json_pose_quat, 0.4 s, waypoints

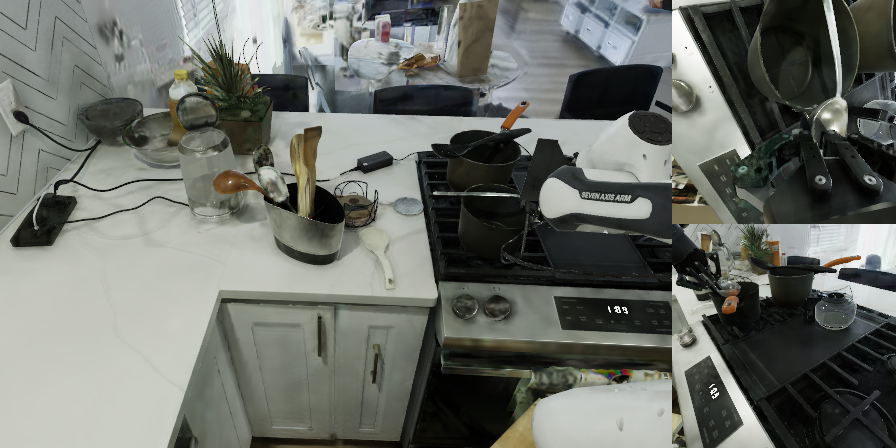R 335 -340 169, 39 -30 -87, 40 -80 45, 8. Camera 30 471 762, 61 -47 -64, -61 -79 0
{"arm": {"position": [0.335, -0.340, 0.169], "rotation": [0.202, 0.935, 0.245, 0.156], "gripper": 0.008}}

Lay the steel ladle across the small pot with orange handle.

{"arm": {"position": [0.337, -0.340, 0.168], "rotation": [0.200, 0.934, 0.250, 0.159], "gripper": 0.025}}
